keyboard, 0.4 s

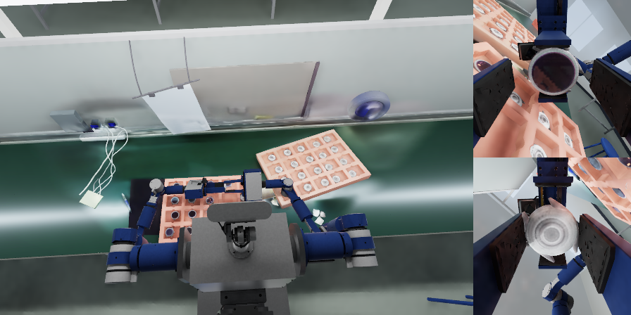R -70 1142 540, -100 0 -6, 4 70 -71, 41. L -92 1143 538, 100 0 5, 4 -71 -71, 63. Camera 1285, -2 85 53, 100 2 0

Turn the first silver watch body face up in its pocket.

R> x13 L> d5 x35
